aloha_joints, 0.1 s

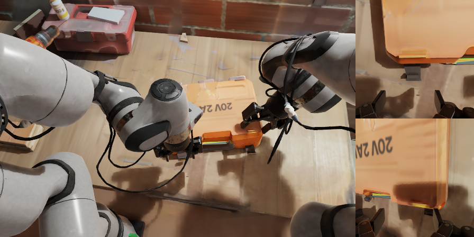R joints -19 -5 30 -152 47 134 -35, 365 -112 108, -13 46 -88, 12 -87 -48, 78. L joints -62 -20 37 -172 23 154 -61, 257 105 73, 0 -2 -100, 21 -98 2, 78. Camera -107 -6 915, 51 14 -85, 15 -99 -8
[-1.091, -0.341, 0.639, -2.997, 0.410, 2.685, -1.067, 0.87, -0.324, -0.084, 0.530, -2.654, 0.819, 2.342, -0.617, 0.87]

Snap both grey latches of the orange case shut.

[-1.182, -0.145, 0.702, -2.969, 0.307, 2.837, -1.003, 0.87, -0.272, -0.225, 0.670, -2.794, 0.642, 2.529, -0.351, 0.87]
